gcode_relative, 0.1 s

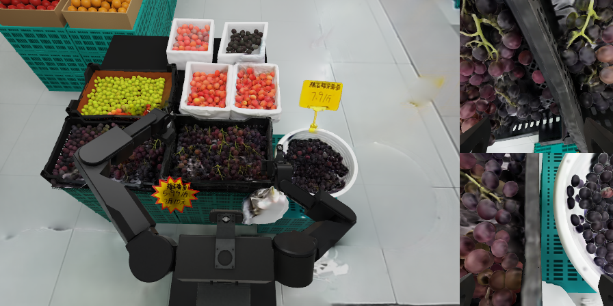R 444 -226 136, 56 0 -83, 0 -100 -1, 99. L 526 307 199, -5 14 -99, -43 -90 -11, 75. Camera -103 1 1181, 51 -1 -86, 2 -100 2

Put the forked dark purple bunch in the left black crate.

T2 G91 G1 X2.0 Y-14.2 Z-0.2 A-0.8 B0.3 C-2.3 S74.2
